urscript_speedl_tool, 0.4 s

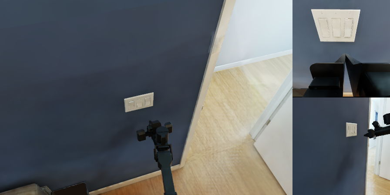R 23 1028 677, -30 23 92, 95 1 31, 0. Camera 1377, 0 77 64, 100 0 0

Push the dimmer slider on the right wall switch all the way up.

speedl(in_tool([0.027, 0.024, 0.046, 0.00, 0.14, 0.01]), a=5)
rq_move(255)
